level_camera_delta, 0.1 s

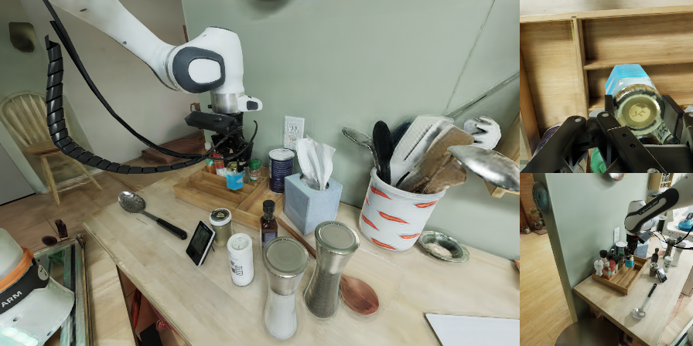R -89 291 540, -2 100 -1, -83 -1 56, 50. Camera 424, -1 51 86, 100 3 0

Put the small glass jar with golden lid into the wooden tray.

R509510502501499497460
